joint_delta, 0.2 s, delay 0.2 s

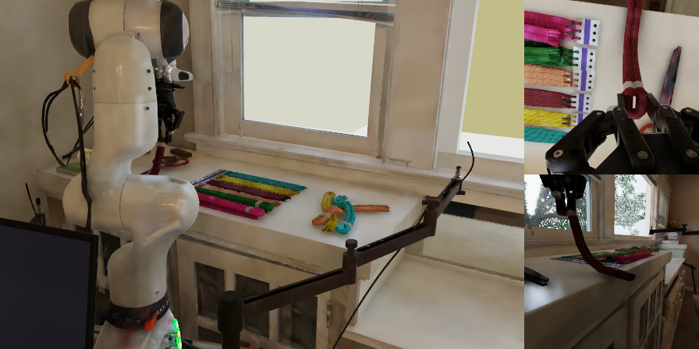R joints 7 3 12 -107 0 110 28, 542 189 142, -2 0 -100, 14 99 0, 30. Camera -790 -459 513, 92 24 -32, 25 -97 1

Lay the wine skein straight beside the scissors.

R486698476645461559464470
